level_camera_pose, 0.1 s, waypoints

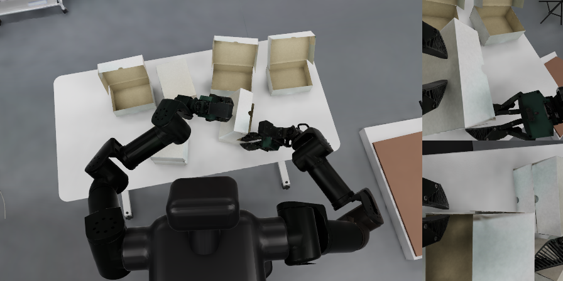R 111 1270 385, -71 69 12, 18 0 98, 9. L 58 1156 482, 59 77 24, -16 40 -90, 34. Camera 1320, -1 95 30, 100 1 0
R528818346429569512518500598009 L515789370559577524484540410034

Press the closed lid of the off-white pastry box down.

R537808345429569513518500598020 L517791370559577525485540410034
